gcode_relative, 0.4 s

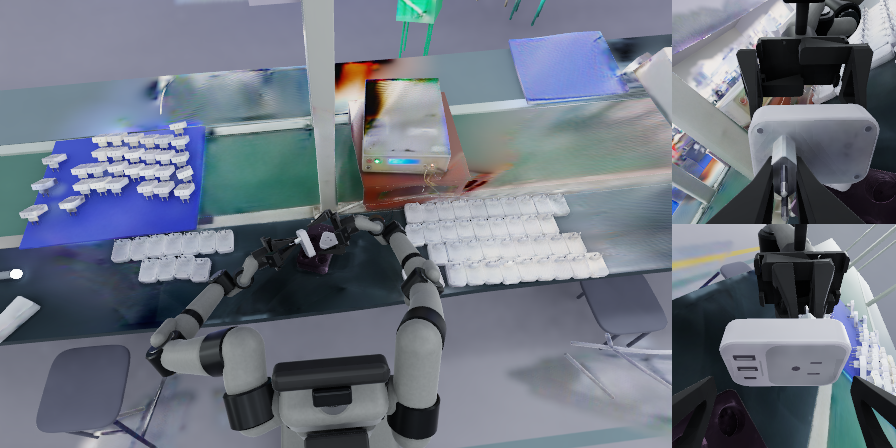R 493 26 187, -18 95 -27, 67 32 67, 90. L 485 90 195, 43 -90 0, -66 -32 -68, 14. Camera -138 -11 1255, 54 -2 -84, -7 -100 -2

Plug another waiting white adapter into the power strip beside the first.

T1 G91 G1 X-2.2 Y8.7 Z-0.8 A-0.1 B-0.1 C-0.2 S89.8
T2 G91 G1 X0.0 Y0.0 Z0.0 A0.0 B0.0 C0.0 S0.0
